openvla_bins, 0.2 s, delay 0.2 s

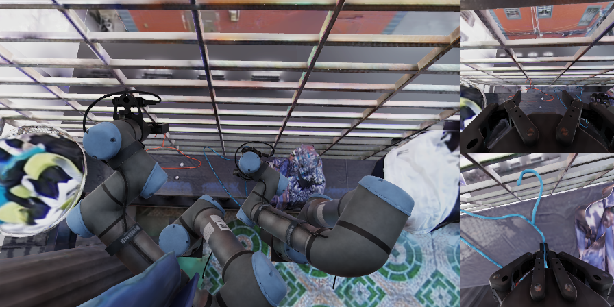R 77 112 1195, 3 26 96, 98 20 -9, 5. L -263 -93 832, 2 -23 97, 100 3 -2, 88. Camera 1200, -3 -26 -96

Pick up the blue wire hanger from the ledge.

128 125 118 128 128 128 1 128 128 128 128 128 128 255
